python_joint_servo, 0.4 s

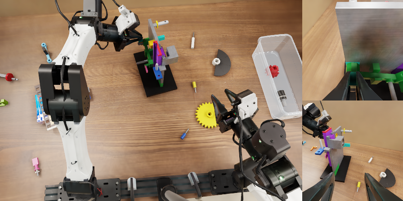R joints 20 8 18 -18 -1 -1, 216 -167 241, 93 35 -14, 35 -94 0, 42. L joints -7 129 107 -40 55 57, 499 55 154, 18 -84 -51, -98 -21 0, 9. Camera -41 47 891, 37 -2 -93, -8 -100 -1
right.servo_j([0.343, 0.142, 0.312, -0.307, -0.016, -0.009])
right.gripper.move(0.042)
left.servo_j([-0.115, 2.259, 1.873, -0.693, 0.952, 0.994])
left.gripper.move(0.009)

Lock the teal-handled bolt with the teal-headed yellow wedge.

left.servo_j([-0.115, 2.256, 1.853, -0.667, 0.950, 0.986])
left.gripper.move(0.006)
